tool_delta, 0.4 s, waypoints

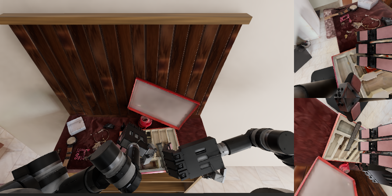R 147 638 213, -33 81 -48, -86 -5 51, 48, tips -27 91 161, -29 139 166, -35 162 143, -32 181 117. L -76 688 263, 45 89 3, 71 -35 -61, 39, tips -22 -99 157, -31 -137 154, -38 -158 131, -37 -175 102. Base. Camera 741, 0 73 69, 100 0 0

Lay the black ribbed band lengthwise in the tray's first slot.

R500500500500500500499t500500500i500500500m500500500 L497499518500498494499t499500500i498502498m498502498r500500500 B500500500
